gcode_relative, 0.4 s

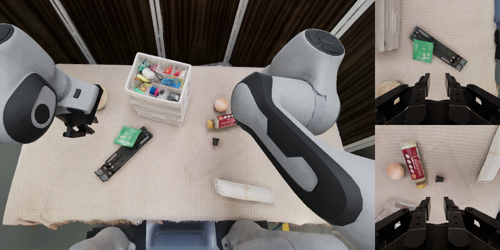R 378 -215 264, 2 18 -98, -100 2 -2, 23. L 364 233 294, -2 -1 -100, -98 20 2, 25. Camera 133 -35 842, 36 -2 -93, -5 -100 1

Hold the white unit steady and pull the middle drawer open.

T1 G91 G1 X33.0 Y22.1 Z-26.6 A7.4 B-0.6 C-1.0 S0.0
T2 G91 G1 X29.6 Y-8.7 Z2.5 A-0.4 B-0.3 C-8.2 S19.2
